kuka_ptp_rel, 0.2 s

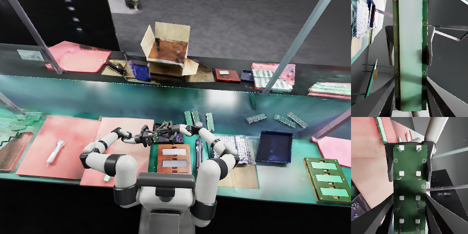R joints -36 31 -51 -83 -34 -56 -13, 409 77 216, -9 97 -24, 29 26 92, 44. L joints -36 51 -57 -77 109 68 -67, 372 89 225, 8 -96 25, 29 26 92, 43. Camera -154 -23 1235, 56 0 -83, 4 -100 3

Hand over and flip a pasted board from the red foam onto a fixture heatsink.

R: PTP_REL {A1 0.12, A2 0.25, A3 0.03, A4 -0.10, A5 -0.14, A6 0.33, A7 0.34}
R: GRIP(34.2)
L: GRIP(62.1)
